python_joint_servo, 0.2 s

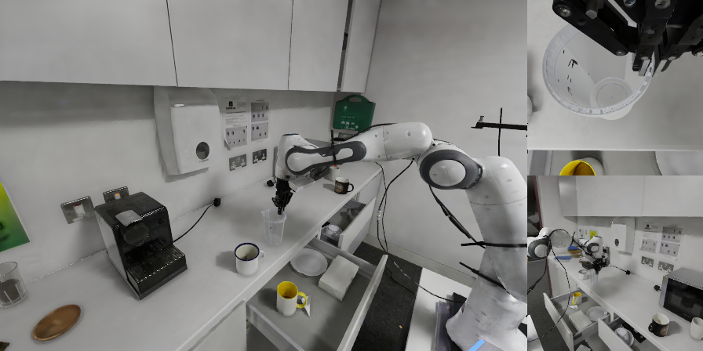R joints 4 30 4 -80 4 111 8, 703 116 135, 0 10 -99, -1 -99 -10, 8. Camera 247 785 628, 60 -71 -37, -76 -65 1
arm.servo_j([0.071, 0.522, 0.076, -1.388, 0.077, 1.931, 0.137])
arm.gripper.move(0.008)

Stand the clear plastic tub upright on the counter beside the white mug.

arm.servo_j([0.069, 0.524, 0.078, -1.399, 0.074, 1.943, 0.139])
arm.gripper.move(0.000)
